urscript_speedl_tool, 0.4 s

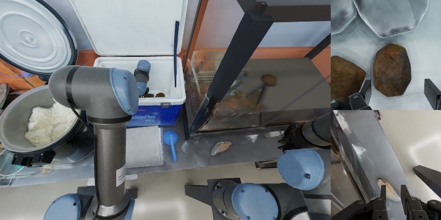R 490 556 141, 19 98 5, -35 11 -93, 22. L -186 862 576, -27 96 -1, -96 -27 -5, 71. Camera 942, 2 88 47, 100 -3 0

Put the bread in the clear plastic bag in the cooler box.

speedl(in_tool([0.148, 0.029, 0.033, -0.26, 0.34, 0.14]), a=5) # right
rq_move(190) # right
speedl(in_tool([0.000, 0.000, 0.000, 0.00, 0.00, 0.00]), a=5) # left
rq_move(48) # left
